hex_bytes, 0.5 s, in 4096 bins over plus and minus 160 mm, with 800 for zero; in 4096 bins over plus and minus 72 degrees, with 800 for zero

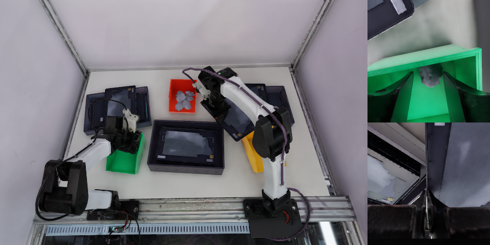R 119 823 503, -3 100 7, 83 -2 56, 2. L -266 927 443, 18 85 49, 94 -1 -33, 52. Camera 953, -3 85 52, 100 3 0

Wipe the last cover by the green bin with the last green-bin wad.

71C2157DF8687FE4CCFFF7F68028078097FE7FC631
